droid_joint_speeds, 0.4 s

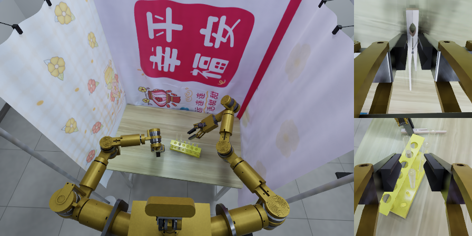R joints -14 105 154 -48 153 -109 77, 521 -107 195, -10 64 -76, 99 15 -1, 32. L joints 5 87 5 -65 112 -84 -88, 476 117 22, 33 4 -94, -13 99 0, 14. Camera -109 -7 1358, 55 0 -83, 3 -100 2

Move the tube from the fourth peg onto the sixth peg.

[-0.14, 0.00, 0.01, -0.03, 0.03, 0.09, -0.11, 0.64, -0.05, 0.00, -0.03, -0.05, -0.03, -0.06, -0.02, 0.61]
